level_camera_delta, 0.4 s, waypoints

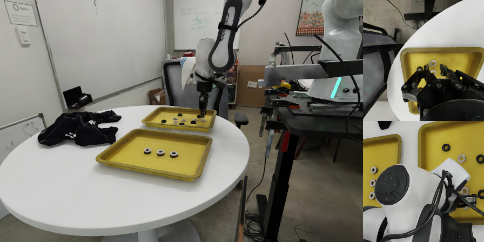R 104 304 891, 0 100 1, -26 1 -97, 39. Camera 342, 0 36 93, 100 1 0

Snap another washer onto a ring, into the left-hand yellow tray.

R498518501500500501499
